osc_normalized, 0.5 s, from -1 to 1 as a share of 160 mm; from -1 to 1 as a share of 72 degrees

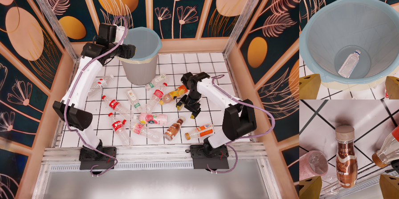R 187 -185 123, -22 16 -96, -65 -76 3, 65. L 439 124 368, 73 -30 -62, -38 -93 0, 73. Camera -188 -1 952, 49 1 -87, -2 -100 -3

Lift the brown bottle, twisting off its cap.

[-0.087, 0.074, -0.382, -0.002, -0.001, 0.005, -0.35, -0.350, 0.045, -0.099, -0.189, -0.044, 0.002, -0.51]
